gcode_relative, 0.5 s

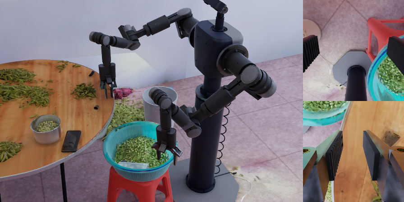R 586 -137 85, 2 5 -100, 100 -4 2, 24. L 453 418 30, -5 2 -100, 66 -75 -5, 75. Camera 919 1472 1157, -29 -77 -56, -94 35 0

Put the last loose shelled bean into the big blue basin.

T1 G91 G1 X16.4 Y-25.3 Z15.3 A-1.3 B1.6 C1.5 S25.7
